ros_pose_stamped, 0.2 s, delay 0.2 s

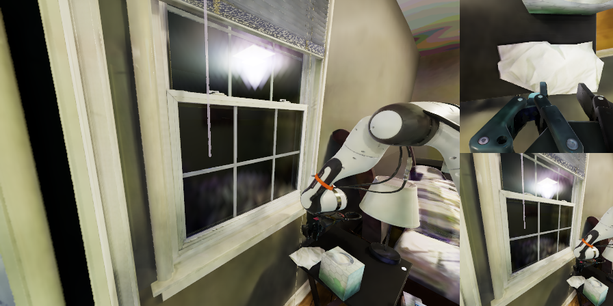R 433 -295 107, -1 0 -100, 36 93 0, 44. Camera 217 514 706, 70 -69 -20, -70 -71 0
pose: {position: {x: 0.4332, y: -0.2946, z: 0.1074}, orientation: {x: -0.183, y: -0.983, z: 0.000, w: 0.003}}
gripper: {position: 0.0440}

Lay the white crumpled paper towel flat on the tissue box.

pose: {position: {x: 0.4349, y: -0.2977, z: 0.1018}, orientation: {x: -0.177, y: -0.984, z: 0.000, w: 0.002}}
gripper: {position: 0.0445}
